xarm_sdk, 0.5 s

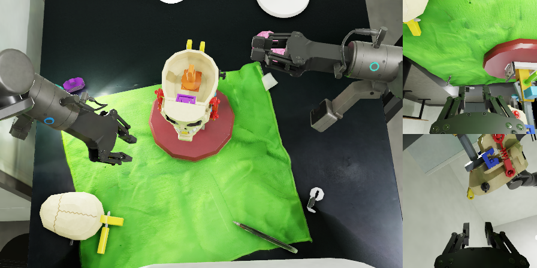R 451 -80 239, 17 99 2, -88 14 46, 25. L 328 141 122, -16 -53 -83, 98 -19 -7, 27. Camera 105 19 891, 30 -1 -95, -3 -100 0
right.set_servo_cartesian([451.5, -79.8, 239.1, 87.5, 62.6, 168.1])
right.set_gripper_position(295)
left.set_servo_cartesian([328.1, 141.0, 121.7, -175.4, 33.6, 81.7])
left.set_gripper_position(322)

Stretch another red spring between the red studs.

right.set_servo_cartesian([451.6, -79.8, 239.1, 87.5, 62.6, 168.1])
right.set_gripper_position(302)
left.set_servo_cartesian([304.5, 148.2, 105.4, -175.7, 26.7, 81.8])
left.set_gripper_position(328)
